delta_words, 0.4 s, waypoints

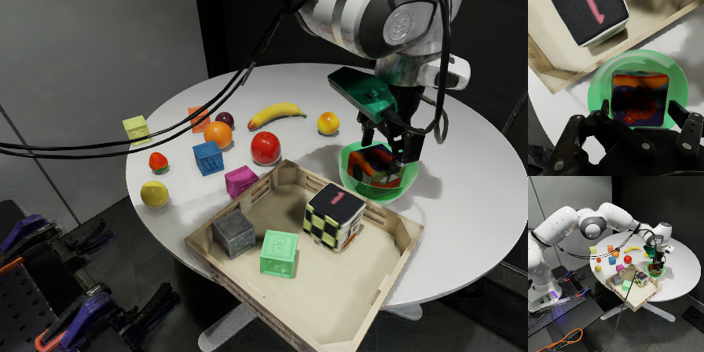R 217 368 462, 1 100 1, -31 -1 95, 88. Camera 461, -2 66 75, 100 2 0

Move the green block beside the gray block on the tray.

R left 56 up 52 near 46 tipnear 1 cw 8 tipleft 1 close 8
